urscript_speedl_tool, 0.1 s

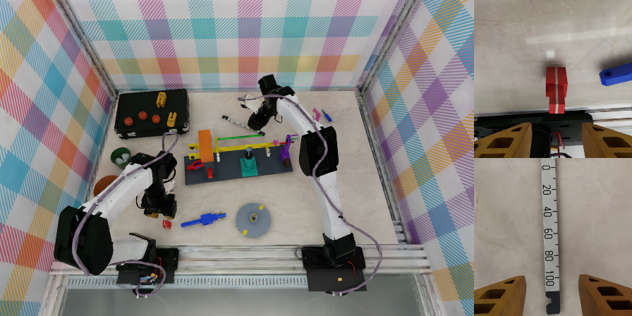R 61 894 686, -37 89 26, 49 -4 87, 38. L -255 875 285, -3 97 -26, 100 0 -10, 35. Camera 960, -1 87 50, 100 1 0

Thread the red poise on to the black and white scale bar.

speedl(in_tool([-0.008, -0.001, -0.006, 0.00, 0.00, 0.00]), a=5) # right
rq_move(151) # right
speedl(in_tool([0.000, 0.000, 0.000, 0.00, 0.00, 0.00]), a=5) # left
rq_move(157) # left
